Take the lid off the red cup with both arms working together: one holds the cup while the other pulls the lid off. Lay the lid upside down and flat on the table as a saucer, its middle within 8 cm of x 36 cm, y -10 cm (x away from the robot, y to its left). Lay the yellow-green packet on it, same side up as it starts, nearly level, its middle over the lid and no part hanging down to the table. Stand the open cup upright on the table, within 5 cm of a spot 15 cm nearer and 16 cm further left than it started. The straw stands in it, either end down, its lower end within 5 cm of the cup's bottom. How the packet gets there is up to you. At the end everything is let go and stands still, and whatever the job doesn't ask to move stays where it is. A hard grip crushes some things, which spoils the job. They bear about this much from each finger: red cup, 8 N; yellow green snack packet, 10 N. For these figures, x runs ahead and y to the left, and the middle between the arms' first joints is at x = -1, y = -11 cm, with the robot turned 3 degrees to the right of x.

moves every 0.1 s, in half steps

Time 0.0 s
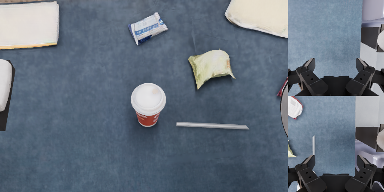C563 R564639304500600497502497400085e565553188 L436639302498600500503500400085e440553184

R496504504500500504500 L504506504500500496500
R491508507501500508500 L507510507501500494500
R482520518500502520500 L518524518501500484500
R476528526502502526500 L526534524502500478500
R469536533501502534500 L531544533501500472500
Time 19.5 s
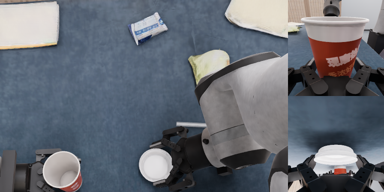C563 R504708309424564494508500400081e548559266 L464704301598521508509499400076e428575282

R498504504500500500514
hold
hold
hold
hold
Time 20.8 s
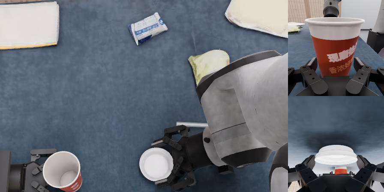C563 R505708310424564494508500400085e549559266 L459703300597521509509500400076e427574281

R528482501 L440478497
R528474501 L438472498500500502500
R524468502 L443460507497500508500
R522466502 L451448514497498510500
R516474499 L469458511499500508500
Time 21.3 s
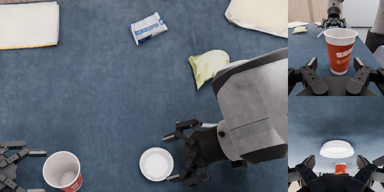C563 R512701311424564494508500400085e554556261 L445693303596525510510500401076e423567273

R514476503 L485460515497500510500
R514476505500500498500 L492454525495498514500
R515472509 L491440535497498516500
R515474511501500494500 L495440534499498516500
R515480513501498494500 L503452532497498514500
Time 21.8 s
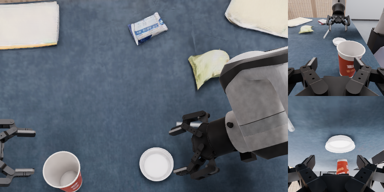C563 R515695314425566494508500400085e556553256 L442680311593536511512499401076e427556258

R513480515501498494500 L513452537497498514500
R516476522501500492460 L522458542497498516500
R522476526501500488460 L530468543496498518500
R521478532501498488460 L547488540496498518464
R521484532499498490464 L553504537497496516464
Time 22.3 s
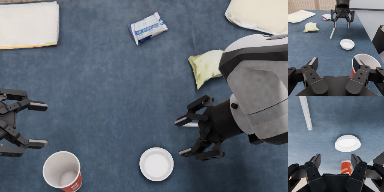C563 R520690321431573494509501400058e558551252 L450672322586549511513498401069e432550246

R525492534499498490474 L555516531497496514467
R527496535501498488483 L557516531499498514476
R527500537501500488492 L557514533499498514484
R527502535501500490500 L555514535499496514493
R527502537501498490500 L555514535499496514500
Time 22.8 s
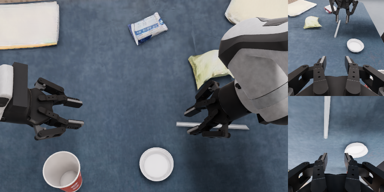C563 R527689331439579495510501400036e558552255 L466676330579560511515498401040e437550247

R529500537499498488500 L555514535497496516500
R525498536499498488500 L555514535497496516500
R525500536501498490500 L555514537499498514500
R529502537501500490500 L555516535499498514500
R529502537501500488500 L555516535497496514500
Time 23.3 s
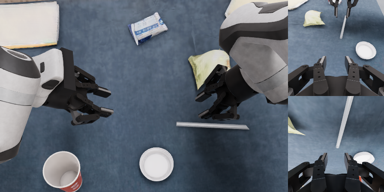C563 R534690341448585495511501401036e557554259 L481680339571570511517498402040e444552251

R527498537501498488500 L555514535499496514500
R525498536501498488500 L555514535499498514500
R527500537499498488500 L553516537499496514500
R527500537499500490500 L555514537497496514500
R527500537501500490500 L555514535497498514500
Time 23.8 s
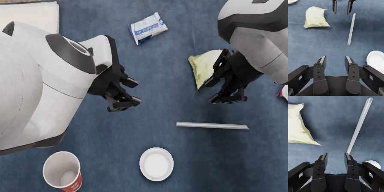C563 R541689351457590495512501401036e556557264 L497685347562578511520498402040e452555257

R529500535501498490500 L555512537499498514500
R527500535501498488500 L555514537499496516500
R525500536501498488500 L555514535499496516500
R527500537501500488500 L555512537499498514500
R527500537499500488500 L553512539499498514500
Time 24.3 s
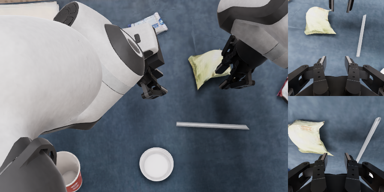C563 R548690361466594497513501401036e555560268 L512688356551585510521499402040e461561263

R527498539499498488500 L553514537497498514500
R527498537501498490500 L555512537497496514500
R527498537501500490500 L547510534499496512500
R529500535501500488500 L541508532499498512500
R527498539499498488500 L526506522499498508500
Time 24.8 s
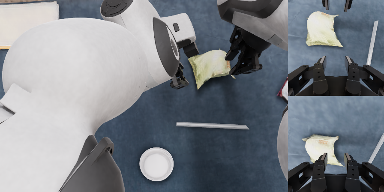C563 R556690371476597497514501401036e554564274 L525692363541591509523500403040e470568268

R525498536499498488500 L516502518
R525498532499498490500 L503498508
R522498528501500492500 L500496504
R516498522501500494500 L500496502
R509498511
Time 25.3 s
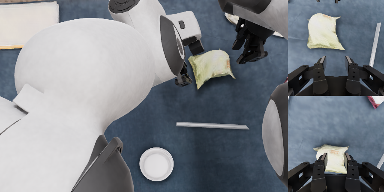C563 R561690378483599498515500401036e553568278 L526692365541591509523500403040e471570269

R507498509500500496500 L498498502
R509498511500500496500 L498498502
R511498513501500494500 L498498502
R509500511
R507498509
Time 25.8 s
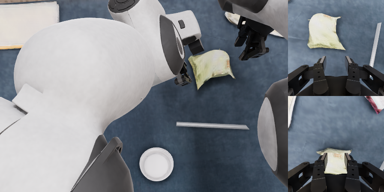C563 R563690381486599498515500401036e552569279 L526692365540591510523500403040e471570269

R507498509498500496500
R507498509
R504498504
hold
hold
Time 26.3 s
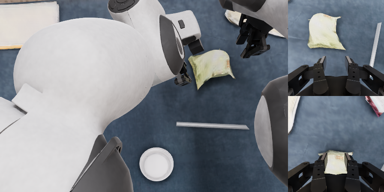C563 R564690383488599498515499401036e552571281 L526692365540591510523500403040e472570269

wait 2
R502504502 L504508502500500504500
R502512502 L507516507499502506500
R501534506 L513538511499502506500
R501548508 L513554515499502506500
R497554508 L509558511
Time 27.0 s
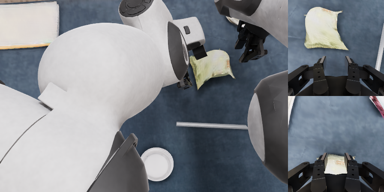C563 R564697383488599497515499401036e552574283 L528701366536593508522500402040e475575272

R496550504 L509550507
R490534501 L506532505
R488524499 L503520506
R480510496 L507508507
R474506494 L512502505
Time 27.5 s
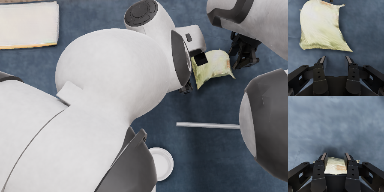C563 R561704382488599497516499401036e551577286 L529707367536593508522500402040e476580275

R480502496 L518502506
R490500497 L521502508
L522502506
L518502506
R494500497 L512496505
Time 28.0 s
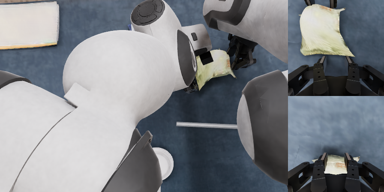C563 R560704382488599498515499401036e550577285 L532707368536593509522500402040e478581275

R492500497 L510490503
R492494497 L510478503
R492490497 L510468503
R492492495 L510472501
R493492493 L510484499
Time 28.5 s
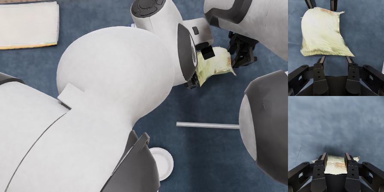C563 R560702383488599498515500401036e550576285 L532703368536593508522500402040e477579274

R492490495 L510492499
R492484497 L510490501
R492482497 L508490501
R492488495 L508496499
R492490495 L508498499
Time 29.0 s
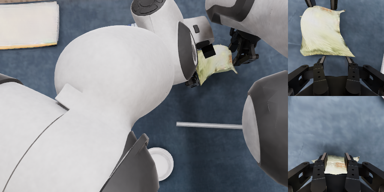C563 R560699382488599498515500401036e551574283 L533701368536593509522500402040e477578273

R492490495 L508500499
R492490497 L508498501
R492496497 L508498501
R492500497 L508498501
R492500497 L508498501
R492500497 L508498501
R494500497 L508498501
R494500497 L508498501
R494500497 L508498501
R492496495 L508494499
R491492493 L506490497
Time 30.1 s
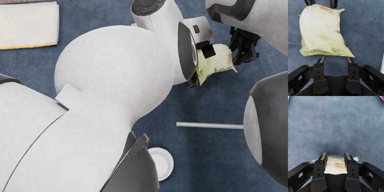C563 R560697382488599498515500401036e551573282 L532701368536593509522500402040e476577273

R487484485500502502500 L501482488
R484480478 L498476482
R477478466500504504500 L491476471500504498500
R472480459500504504500 L485478465
R466488449499504506500 L480486456500504498500
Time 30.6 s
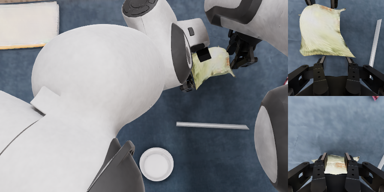C563 R556692375486599498513500401036e551567276 L528696362536593508520500402040e473571269

R465494445499504508500 L478492450500504496500
R463500440499504508500 L477496448500506496500
R461500442499504506500 L475496448502506496500
R461502442501506506500 L475496448
R463502442501506508500 L477498448500504496500
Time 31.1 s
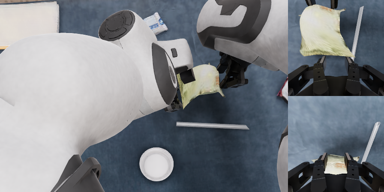C563 R548692360480598498509499400036e552560267 L519696348538592506517500401040e467563262

R463502440501504508500 L477498448500506496500
R463498442499504508500 L476496450500506496500
R461498442499504506500 L475496448
R463500442499504506500 L477496448500504496500
R463500442501506506500 L477496448502506496500
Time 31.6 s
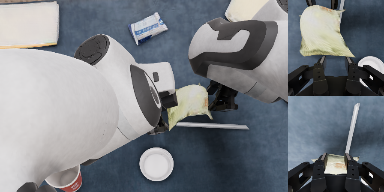C563 R539692345475597498505499400036e554554258 L511696334539592505512500401040e461557256

R463500442501506508500 L477496448500506496500
R463498442501504506500 L477496448500504496500
R463498444501504506500 L477498448500506496500
R461498444502506504500 L477496448500506498500
R463500444500506504500 L477496448
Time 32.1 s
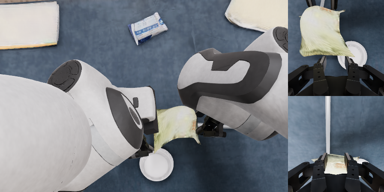C563 R531693330470596500500500400036e556550249 L502696320540591503508500400040e456552249

R463498444 L477496448500504498500
R463498444500504502500 L477496448500506496500
R465498445502506500500 L478498450500506496500
R468500453 L484498456
R478500472 L495498471
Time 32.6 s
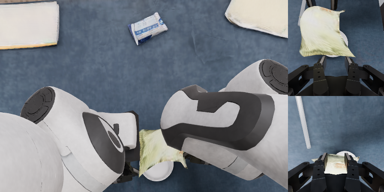C563 R524693316470595501497500400036e557548241 L494696307541591502505500400040e451549241

R482504478500502502500 L498502480500502498500
R482506480 L498504482
R482506480502502500500 L498506480500504498500
R485506489 L501506488
R491510493 L507508493
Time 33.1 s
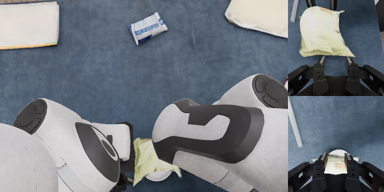C563 R521695312470595501496500400036e556548240 L492698303541591501503500400040e451548240

R490512495 L507512495
R490508497 L508508497
R492508501 L508508501
R494510501 L510510501
R494512501 L510510501
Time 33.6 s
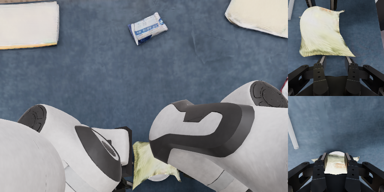C563 R521698310470595501496500400036e554548242 L491701302541591501503500400040e452549242

R494506503 L510506503
R492502503 L510502503
R494502503 L510502503
R494502503 L510502503
R494500503 L510500503
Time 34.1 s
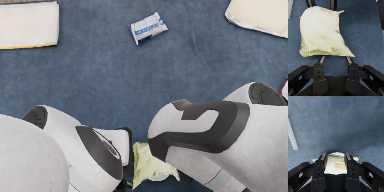C563 R521699311470595501496500400036e553549244 L491701302541591501503500400040e453550243

R494500501 L510500501
R494500501 L510500501
R494500501 L510500501
R494498501 L510498501
R494498501 L510498501
R496498502 L506498501
R500498502 L502498500
R510496503 L494494499
R520492504 L486490499
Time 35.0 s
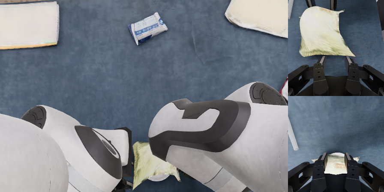C563 R521698311470595502496500400036e554549243 L491701302542591501502500400040e452549242

R529482509498502498500 L478472498
R535474513 L476460498
R526474524499500490506 L486442503498504498500
R521480532499500484506 L490434505498506498500
R512488527499500486500 L491450507
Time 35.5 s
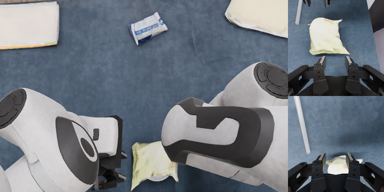C563 R527693316477597501495500400042e557548241 L487688304543590500500500400040e444546230

R509496531499500486500 L493450509498508498500
R513502539498500482500 L497446512496514498500
R508504547498502478500 L494432522496512496500
R507502553498502476500 L484438523498512496500
R513502557498500474500 L480446522498516496500
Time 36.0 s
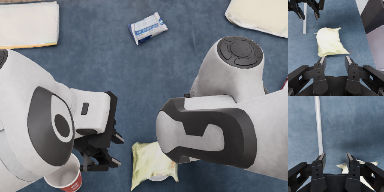C563 R528693327494600500495500400042e554549247 L486673308545589494488500401040e438545221

R510502541500500482500 L484464519496512496500
R507502537499502484500 L470478517496510496500
R509500535500500482500 L456492518498514496500
R507500537500500482500 L440494525499516494500
R506502527499502490500 L435498526497514494500
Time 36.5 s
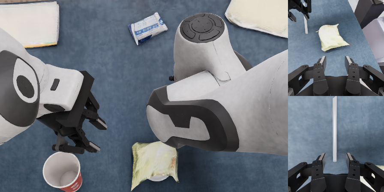C563 R529693336508600499495500400042e550552253 L475668313548587487475499403040e437545224

R507502509 L438506523496514496500
R508500505 L440506525498514496500
R506500503 L438504525498514496500
R506500501 L436504522498514496500
R506500501 L436504524496514496500
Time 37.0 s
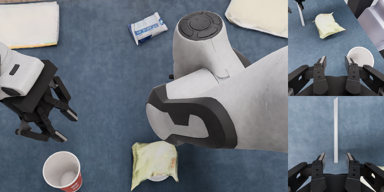C563 R529693337509600499495500400042e550553254 L459670319549585480463499407040e437547235

L438504525496514496500
L438504525498516496500
L438504525499514494500
L463500515498508496500
L465502513498508498500
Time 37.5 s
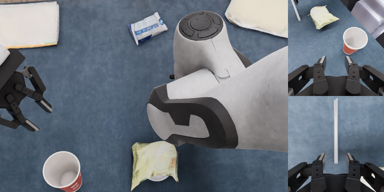C563 R530693337510600499494500400042e550553254 L445671324549583473453499412040e436549246

L467502511500508498500
L457504514498508498500
L473504508
L483500507498504498500
L483500507500504498500
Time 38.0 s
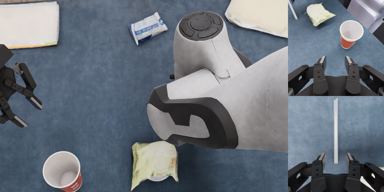C563 R530693337510600499494500400042e550553254 L439671327549582470448500415040e436551250

L475502508498504498500
L479502506
L483500507500504500500
L488500503
L488500503498502498500
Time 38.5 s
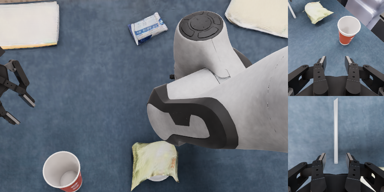C563 R530693337510600499494500400042e550553254 L435671328548582468445500416040e435552253

L486502503
L484502505500502500500
L492500501
hold
hold
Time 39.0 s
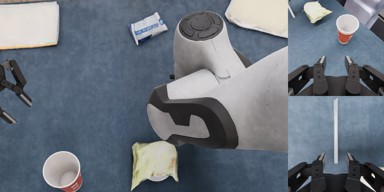C563 R530693337510600499494500400042e550553254 L433671329548581468444500417040e435553255

hold
hold
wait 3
R498506500
R498512502
R498526502
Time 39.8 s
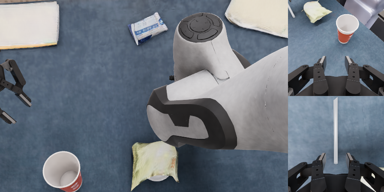C563 R530694337510600499495500400042e549554255 L433671329548581468445500417040e435553255

R496536504
R494544503
R494548503
R496544504
R498536504
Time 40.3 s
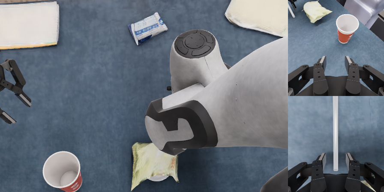C563 R529705337510599500494500400042e545558262 L433671329548581468445500417040e435553255

R498520504
R498514502
R498508502
R498508502
R498504502500500500460
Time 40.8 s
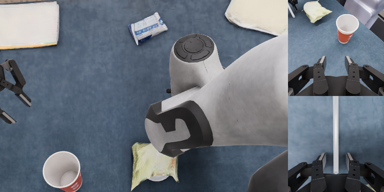C563 R529708337510599500494500400040e544559264 L433671329548581468445500417040e435553255

R498502502500500500460
R498502502500500500461
R498502502500500500471
R498502502500500500480
R500502500500500500490
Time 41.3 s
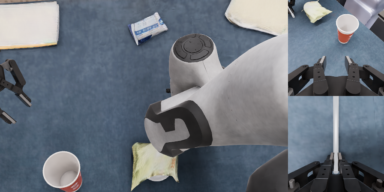C563 R529708338510599500495500400007e544559263 L433672329548581468445500417040e435553255

R500490500500500500493
R500478500500500500493
R500458498498500500494
R502446498
R502454498
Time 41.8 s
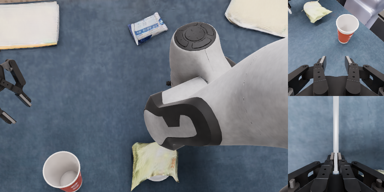C563 R529700338510600499494500400006e547556259 L433672329548581468445500417040e435553255

R502468498
R502488496
R502494496
hold
hold
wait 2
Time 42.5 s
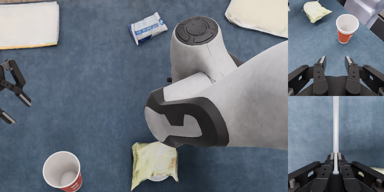C563 R529697338510599499495500400006e548554257 L433671329548581468445500417040e435553255

hold
hold
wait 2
R494494497502500504494
R486486495501500508494
R471468487501498516494
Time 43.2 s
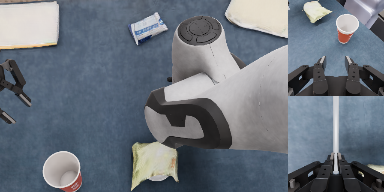C563 R527694337506600500495500400006e550553254 L433671329548581468445500417040e435553255

R461454482498498522494
R448436475499498530494
R438426470499498534494
R433420468499496538494
R433418468499496538494
